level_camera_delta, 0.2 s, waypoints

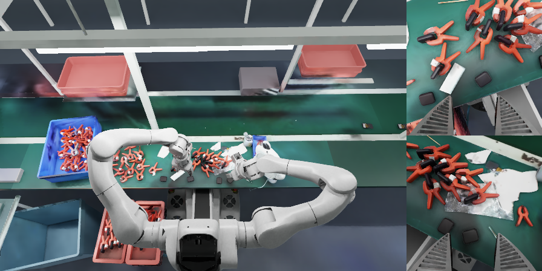R 158 1251 449, -13 95 28, 91 0 43, 72. L -123 1236 449, -1 100 -2, 94 1 -34, 70. Camera 1367, -1 87 49, 100 1 0

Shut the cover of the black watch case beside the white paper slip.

done
